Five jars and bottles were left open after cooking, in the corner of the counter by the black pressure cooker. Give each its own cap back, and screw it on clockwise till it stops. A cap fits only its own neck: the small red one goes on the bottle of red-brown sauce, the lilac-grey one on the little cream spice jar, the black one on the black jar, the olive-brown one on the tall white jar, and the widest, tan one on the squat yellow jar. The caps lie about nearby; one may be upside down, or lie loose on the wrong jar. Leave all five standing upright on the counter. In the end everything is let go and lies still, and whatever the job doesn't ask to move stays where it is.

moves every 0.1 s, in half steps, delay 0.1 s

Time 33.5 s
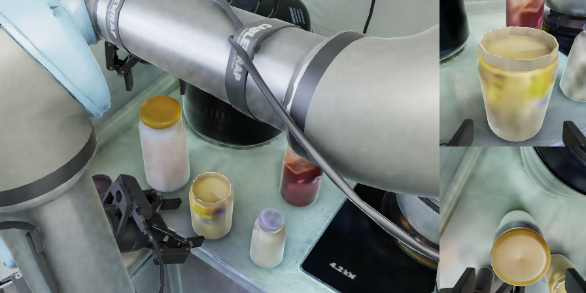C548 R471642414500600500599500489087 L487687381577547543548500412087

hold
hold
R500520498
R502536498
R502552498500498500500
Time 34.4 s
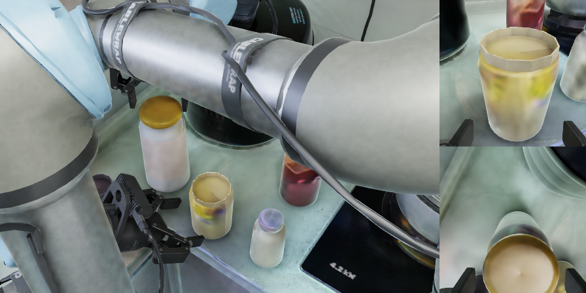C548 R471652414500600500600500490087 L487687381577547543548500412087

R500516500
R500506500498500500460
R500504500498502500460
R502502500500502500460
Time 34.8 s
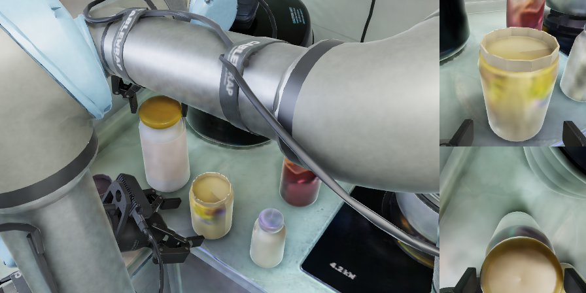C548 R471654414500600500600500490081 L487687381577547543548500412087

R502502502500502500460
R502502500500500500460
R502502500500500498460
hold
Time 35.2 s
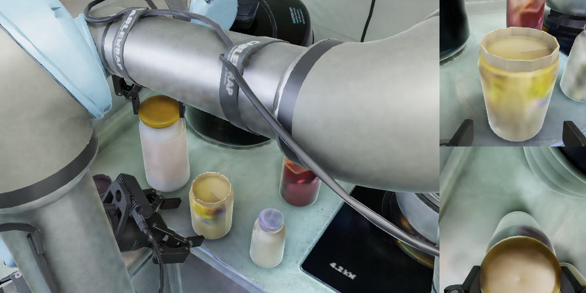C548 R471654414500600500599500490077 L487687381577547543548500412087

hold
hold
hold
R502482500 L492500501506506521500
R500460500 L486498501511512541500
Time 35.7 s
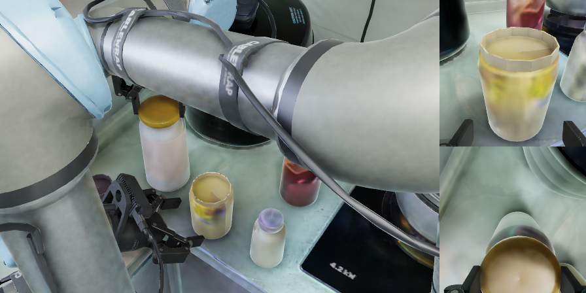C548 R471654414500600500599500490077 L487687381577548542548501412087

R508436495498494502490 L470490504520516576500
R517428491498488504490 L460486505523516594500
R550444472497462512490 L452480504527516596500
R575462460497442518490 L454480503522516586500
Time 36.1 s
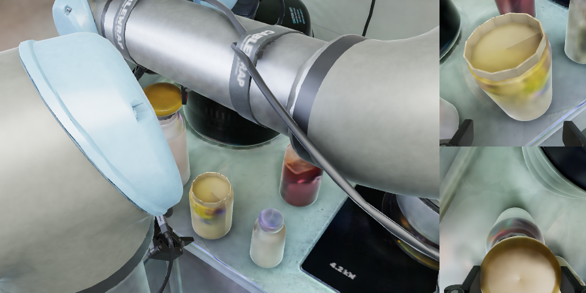C548 R474644413499600499600501496077 L481685381552573544532531410087

R605496440498420524490 L466486497514512555500
R613516434500414526490 L480492497508508533500
R614540424504406522490 L496502494502504502500
R606548420509404517490 L507508492497502488500
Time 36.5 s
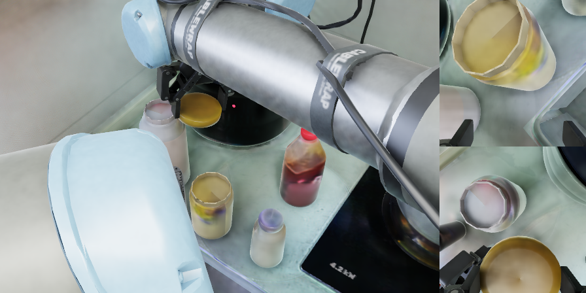C548 R492644402486599494589515543077 L476683381530583547513546412087

R570556417514410499490 L526516496486492449500
R542558417517418487490 L542522499478484420500
R509548434518438479490 L550520500473478404500
R500536450513454481490 L546516497473480406500
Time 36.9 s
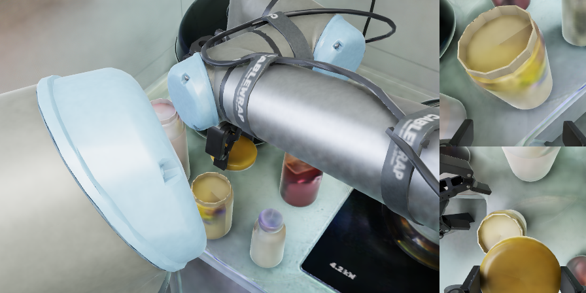C548 R504654387491599495553509584077 L481686381554573543531531410087

R494522469509472487490 L532510498479482426500
R496514478505480490490 L520504502484484443500
R499506492502492496490 L508502501492492473500
R498502496 L502502500495496488500
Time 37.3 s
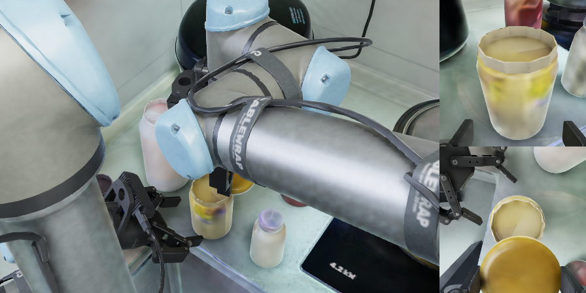C548 R503659382500600500536501593077 L487687381576548543548502412087

hold
hold
hold
hold
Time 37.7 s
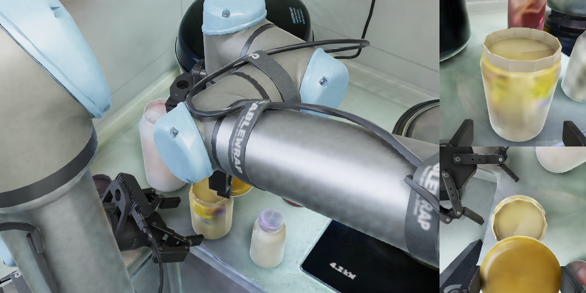C548 R503659381500600500536500593077 L487687381577547543549500413087

L516508507504500494500
L529514514507500486500
L543522521509500481500
L541522521509500481500
L535520519509500485500
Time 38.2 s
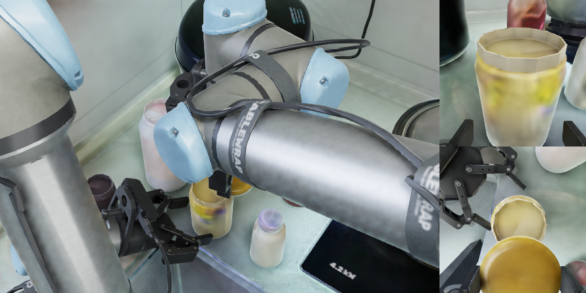C548 R503659381500600500536500593077 L492690384581538545549500413087

L527514514507502488500
L517508509503502492500
L510504507
L504502502500500498460
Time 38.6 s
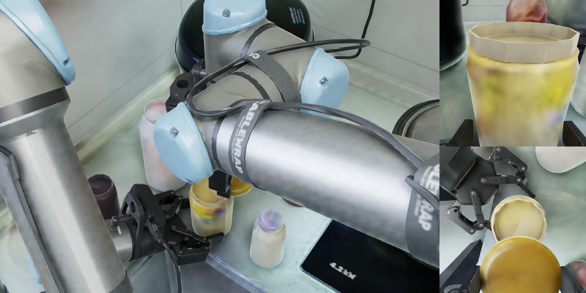C548 R503659381500600500536500593077 L496692386583531545548500412087

L502502502502500500460
L502500500502500500460
L500500500500500500460
L500500500500500500460
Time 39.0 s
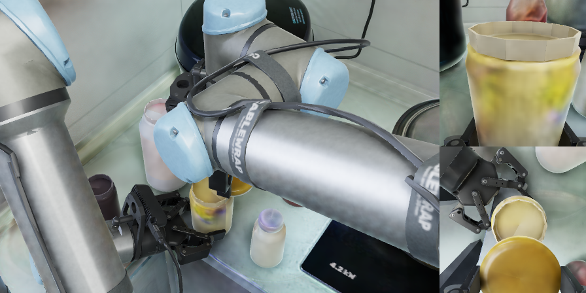C548 R503659381500600500536500593077 L497692386584530546548500412075

L500500500500500500460
hold
hold
hold
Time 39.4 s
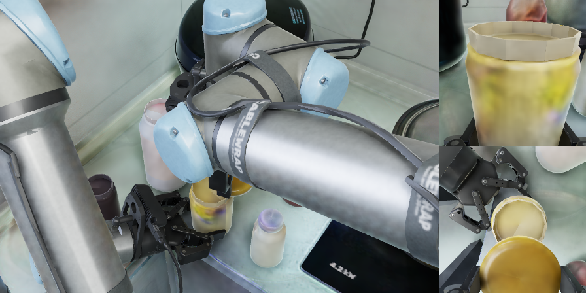C548 R503659381500600500536500593077 L497692386584530546548500412075

R479520510
R456540519
R448554522
R459552517
R479538508
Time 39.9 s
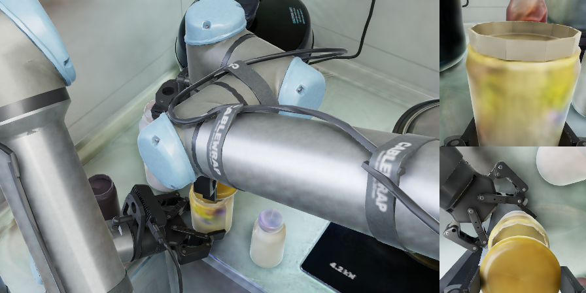C548 R496666385500600500536500593077 L497692386584530546548500412075

R492530501
R500514498
R500508500
hold
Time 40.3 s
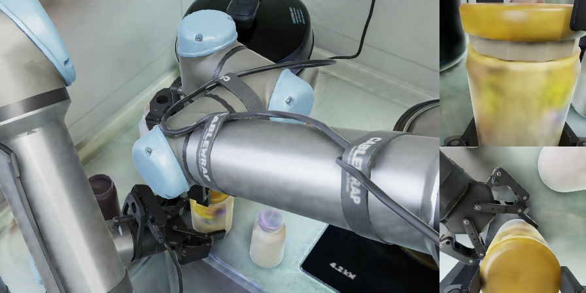C548 R495669385500600500536500593077 L497692386584530546548500412075

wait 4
R502504500
R500506500
R500506500
R500506500
R500504500
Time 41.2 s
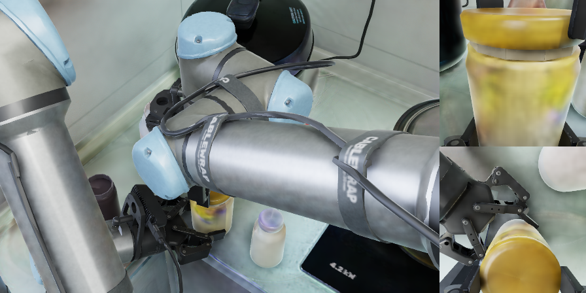C548 R495670385500600500536500593077 L497692386584530546548500412075

R500504500
R500506500
R500508500
R500500500
hold
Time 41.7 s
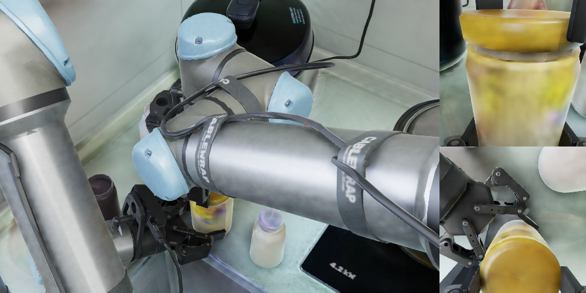C548 R495671385500600500536500593077 L497692386584530546548500412075

R500498498
hold
R500500500
R500502500
R500504500
R500506500
R500506498
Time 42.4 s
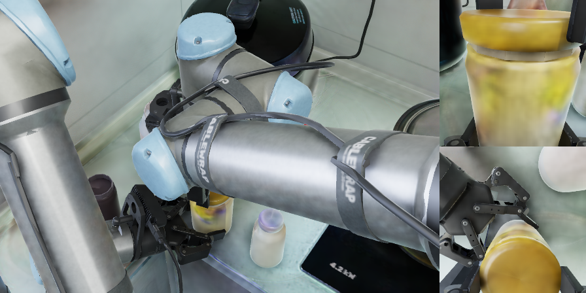C548 R495671385500600500536500593077 L497692386584530546548500412075

R500500500
hold
R500498500
hold
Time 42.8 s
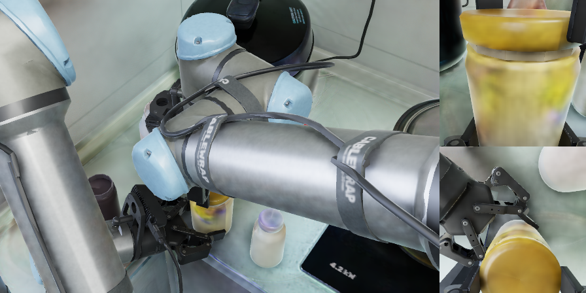C548 R495671385500600500536500593077 L497692386584530546548500412075

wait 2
R500500500500516500490
R500502500500530500490
R500502498500542500490
R500504498500540500490
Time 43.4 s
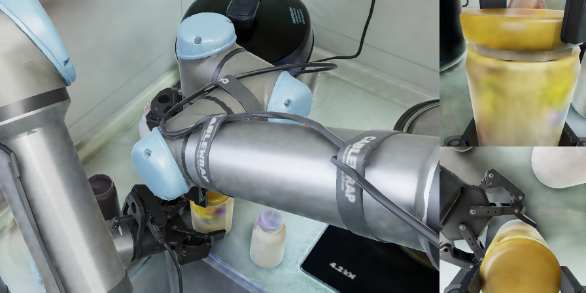C548 R495671385500600500547500588077 L497692386584530546548500412075

R500504498500542500490
R500504498500540500490
R500504498500542500490
R500504498500540500490
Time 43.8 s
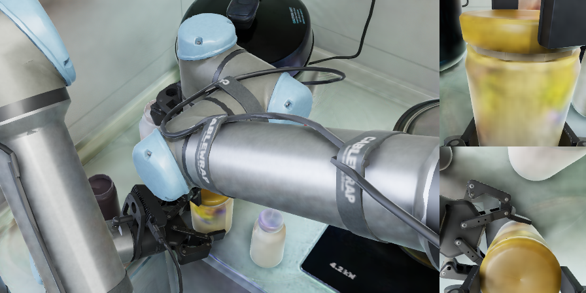C548 R494671385500600500570500571077 L497692386584530546548500412075

R500502498500542500490
R500500498500542500490
R500500498500542502490
R500500498500542502490
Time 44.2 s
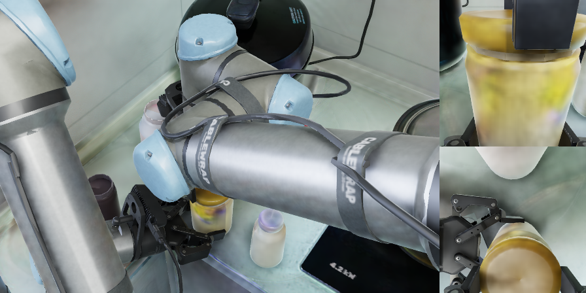C548 R494671385500600500585500553077 L497692386584530546548500412075

R498500498500540502490
R498502498498542500490
R498502498498540500490
R498502498500542500490
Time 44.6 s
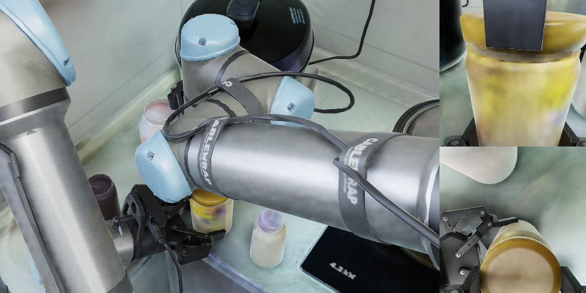C548 R494671385500600500596500526077 L497692386584530546548500412075

R500502498500540500490
R500504498500542500490
R498504498500540500490
R498506498500542500490
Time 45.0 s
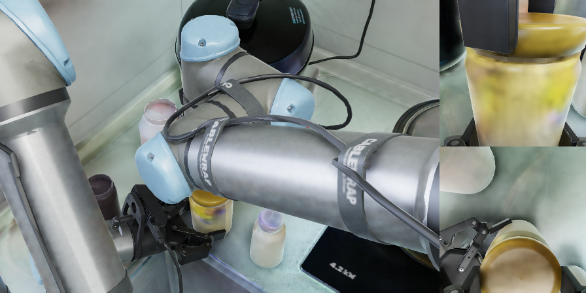C548 R494671385500600500600500504077 L497692386584530546548500412075

R498506500500540500490
R498504500500542500490
R498504500500540502490
R498504500500542502490
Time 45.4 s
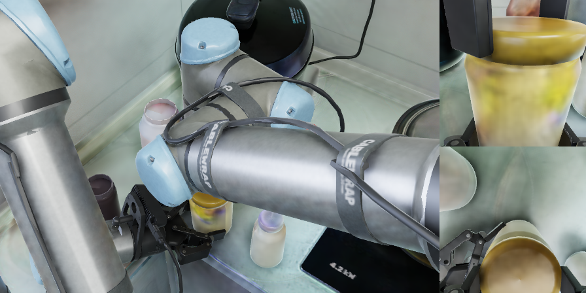C548 R494672385500600500597500475077 L497692386584530546548500412075

R498504498500540502490
R496504498500552500490
R496506498500564502490
R498504498498540500490
